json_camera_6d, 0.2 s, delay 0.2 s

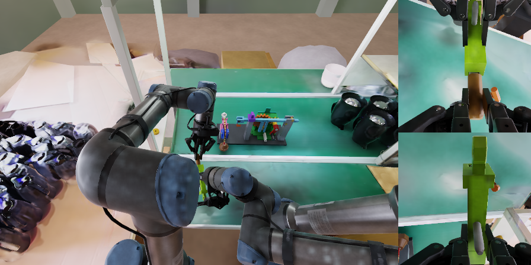R 11 178 819, -31 16 94, -95 0 -32, 19. L -4 107 865, -11 93 34, -95 0 -32, 18. Camera 914, -1 -65 -76
{"right": {"position": [0.011, 0.178, 0.819], "rotation": [0.046, 0.988, -0.149, -0.949, -0.003, -0.316], "gripper": 0.019}, "left": {"position": [-0.004, 0.107, 0.865], "rotation": [0.294, 0.359, -0.886, -0.949, -0.002, -0.316], "gripper": 0.018}}

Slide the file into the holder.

{"right": {"position": [0.012, 0.179, 0.819], "rotation": [0.046, 0.988, -0.149, -0.949, -0.003, -0.316], "gripper": 0.000}, "left": {"position": [-0.003, 0.110, 0.864], "rotation": [0.294, 0.358, -0.886, -0.949, -0.003, -0.316], "gripper": 0.000}}
